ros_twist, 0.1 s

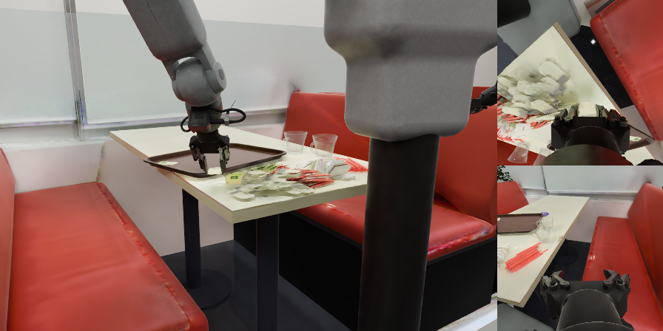R 300 -453 137, 76 30 -57, 38 -93 2, 89. L 297 307 49, 53 -25 -81, 41 91 -2, 39. Camera -617 567 288, 91 -35 -23, -36 -93 -1

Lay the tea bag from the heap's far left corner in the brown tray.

right_twist: {linear: {x: 0.000, y: 0.000, z: 0.000}, angular: {x: 0.00, y: 0.00, z: 0.00}}
right_gripper: {position: 0.089}
left_twist: {linear: {x: 0.080, y: -0.017, z: 0.077}, angular: {x: -0.92, y: 0.12, z: 0.85}}
left_gripper: {position: 0.032}
